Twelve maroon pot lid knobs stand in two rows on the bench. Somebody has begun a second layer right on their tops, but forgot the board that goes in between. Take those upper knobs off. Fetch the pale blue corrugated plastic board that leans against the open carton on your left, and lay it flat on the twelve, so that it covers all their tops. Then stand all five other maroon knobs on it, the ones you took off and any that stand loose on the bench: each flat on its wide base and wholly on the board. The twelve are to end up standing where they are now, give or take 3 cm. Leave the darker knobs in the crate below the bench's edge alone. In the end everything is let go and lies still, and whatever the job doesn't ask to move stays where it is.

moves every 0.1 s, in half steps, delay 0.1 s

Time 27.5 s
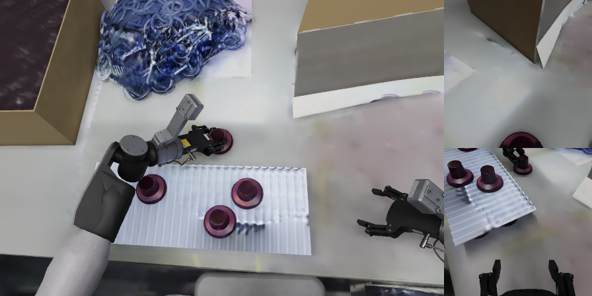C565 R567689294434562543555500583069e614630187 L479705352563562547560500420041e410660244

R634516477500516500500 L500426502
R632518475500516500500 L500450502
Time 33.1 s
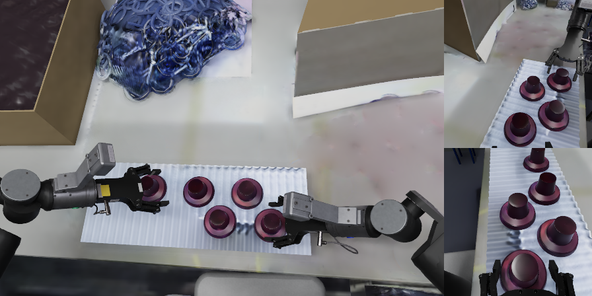C565 R508694290423562514517500598069e610648218 L451677307575562523529500404069e378627213

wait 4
R504482500
R510462499
R532438498
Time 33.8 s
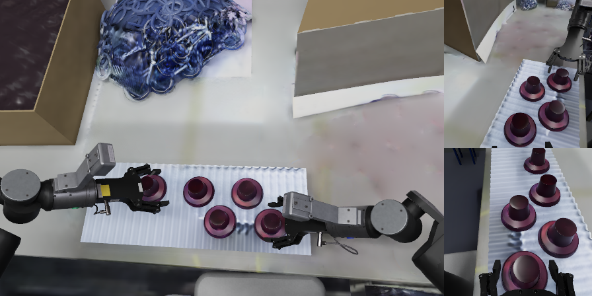C565 R508690290422562513517501598069e611647218 L451677307575562523529500404069e378627213

R548426495
R556442494
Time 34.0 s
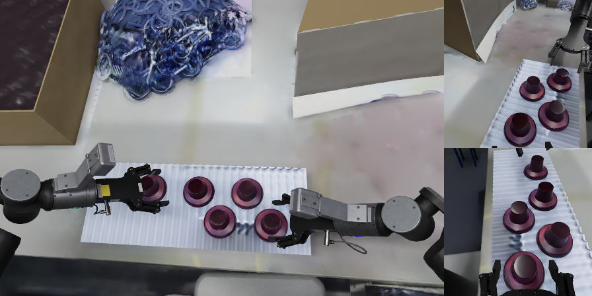C565 R513682289422561513517501598069e614642217 L451677307575562523529500404069e378627213

R556462494
R536484496
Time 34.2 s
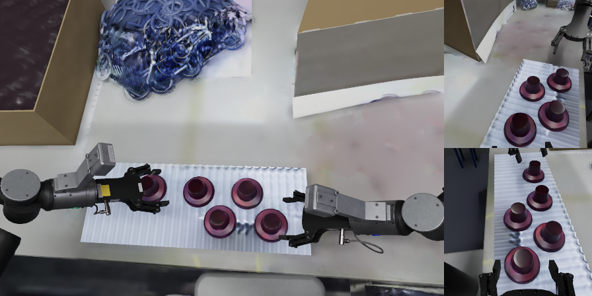C565 R518678288422561514517500598069e618638215 L451677307575562523529500404069e378627213

R514498498
hold
